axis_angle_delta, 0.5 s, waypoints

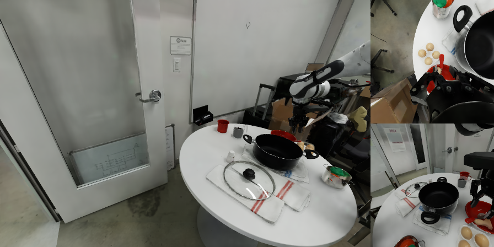R 578 -332 135, -25 11 -96, 41 91 0, 40. Camera 344 731 605, 71 -53 -47, -59 -81 3

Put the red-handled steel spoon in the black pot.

position: -2.0 1.4 -5.4; rotation: -0.02 0.03 1.00 6.5; gripper: 4.0
